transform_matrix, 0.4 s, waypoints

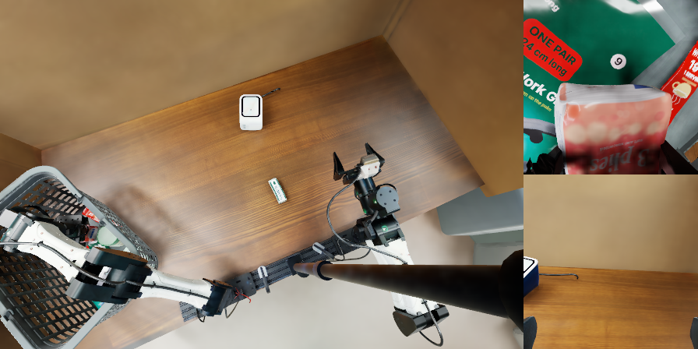R 244 -279 205, 99 -14 2, -14 -98 12, 101. L 334 590 108, 10 10 -99, 94 -34 7, 50. Camera 52 100 936, 30 -12 -95, -37 -93 0
right matrix: -0.002 -0.142 0.990 0.244 0.118 -0.983 -0.141 -0.279 0.993 0.117 0.019 0.205; gripper: 0.101
left matrix: 0.327 0.939 0.104 0.334 0.936 -0.337 0.097 0.590 0.126 0.066 -0.990 0.108; gripper: 0.050

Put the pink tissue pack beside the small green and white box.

right matrix: -0.003 -0.142 0.990 0.244 0.118 -0.983 -0.140 -0.279 0.993 0.117 0.020 0.205
left matrix: 0.320 0.867 0.383 0.324 0.792 -0.466 0.394 0.579 0.520 0.177 -0.836 0.293; gripper: 0.009
